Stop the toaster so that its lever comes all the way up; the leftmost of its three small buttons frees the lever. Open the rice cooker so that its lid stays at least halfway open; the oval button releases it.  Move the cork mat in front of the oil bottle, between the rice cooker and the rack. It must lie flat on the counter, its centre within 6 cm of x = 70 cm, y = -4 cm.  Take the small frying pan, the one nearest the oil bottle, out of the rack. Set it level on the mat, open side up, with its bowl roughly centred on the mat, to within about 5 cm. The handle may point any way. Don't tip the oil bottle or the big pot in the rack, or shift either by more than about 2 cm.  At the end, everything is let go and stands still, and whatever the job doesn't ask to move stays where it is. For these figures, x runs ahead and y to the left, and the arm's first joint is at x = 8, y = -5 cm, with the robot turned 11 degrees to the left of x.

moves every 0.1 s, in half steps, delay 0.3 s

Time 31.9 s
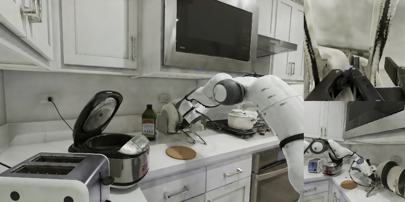C505 R555590544464568564416506446044e588507398

hold
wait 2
R500502498500498502460
R500502498500498502460
R500500498500498502460
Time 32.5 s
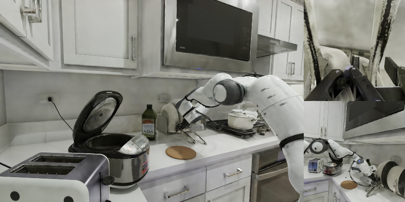C505 R555590544465568564416507446044e588507398

R500500498500498502470
R500500498500498502481
R498500498500498502488
R498500498500498502488
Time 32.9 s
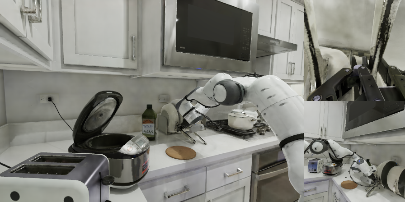C505 R555590544465568564416507446012e588507398

R498500498500498502488
hold
hold
R497500496
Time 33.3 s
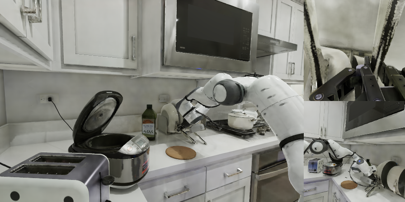C505 R555590544464568564416507446013e588507398

R497500496
R501480490
R504460483
R507436475
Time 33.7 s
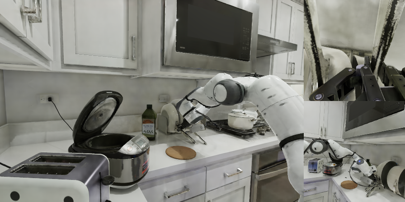C505 R556590544464568564416507446013e589507398

R510412466
R513394460
R512388454
R513390446
R519396441
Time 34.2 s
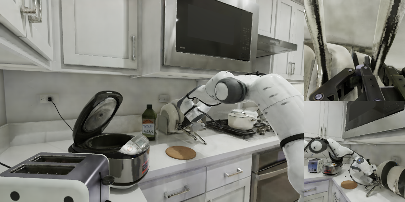C505 R557584543463567564416506445012e590504396

R525400432
R529390430
R535376415
R539364400502506500490
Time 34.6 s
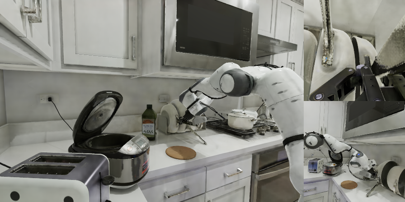C505 R558574538463568563417506444012e592497389

R549360379502506502490
R555360362502506502490
R559366351502506502490
R562372345504506501490
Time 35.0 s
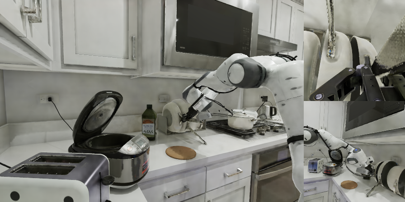C505 R563565527465572560418507444012e597488378

R549392338511506492490
R537410334518508482490
R515436351528510470490
R498446391531508476490
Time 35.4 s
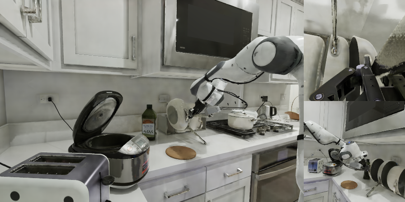C505 R572555507469575558418509444012e607479360

R486454409539508471490
R484450442536506479490
R483452446539506473490
R485446462538506481490
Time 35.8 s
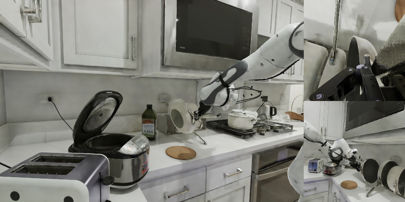C505 R574557487484578561421527445012e613476343

R482448452541506474490
R485444462538504481490
R481452444542504468490
R474460427545504458490
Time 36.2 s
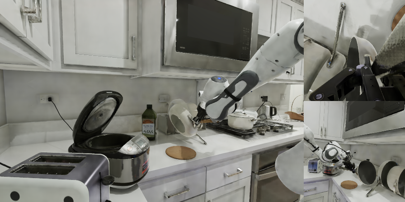C505 R572562478499574567427545449012e606476333

R470468409552504447490
R470474397555506440490e320638298
R478472394558508436490
R489468397560510434490
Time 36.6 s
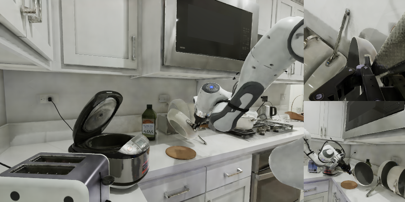C505 R568567468513566574439564454012e592481321

R492456406564510433490
R482448412566506435490
R473458429562502450490
R464472444556500462490
